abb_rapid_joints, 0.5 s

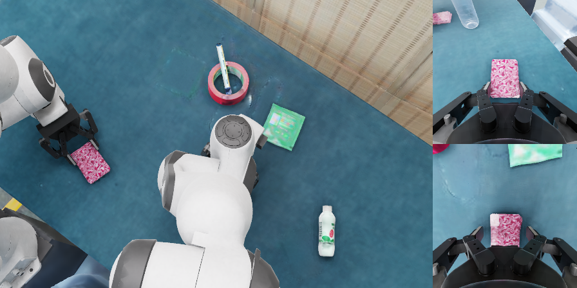R joints 19 19 1 -142 -2 159 -22, 433 -86 23, -2 -1 -100, 0 -100 1, 85. L joints -13 15 27 -155 -51 129 126, 280 238 20, -23 -59 -78, -94 35 1, 54. Camera 184 -212 1374, 21 14 -97, 55 -84 0
T_ROB_R: MoveAbsJ [18.8,18.9,1.4,-142.3,-2.1,159.5,-22.2], vmax, fine, tool0;
T_ROB_R: g_MoveTo 84.8;
T_ROB_L: MoveAbsJ [-13.2,14.9,26.7,-154.9,-51.1,128.7,126.4], vmax, fine, tool0;
T_ROB_L: g_MoveTo 53.8;

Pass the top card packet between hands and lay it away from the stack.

T_ROB_R: MoveAbsJ [18.1,18.7,1.7,-143.6,-2.3,162.4,-21.8], vmax, fine, tool0;
T_ROB_R: g_MoveTo 84.5;
T_ROB_L: MoveAbsJ [-12.2,15.0,26.0,-154.7,-51.5,128.0,126.9], vmax, fine, tool0;
T_ROB_L: g_MoveTo 14.3;
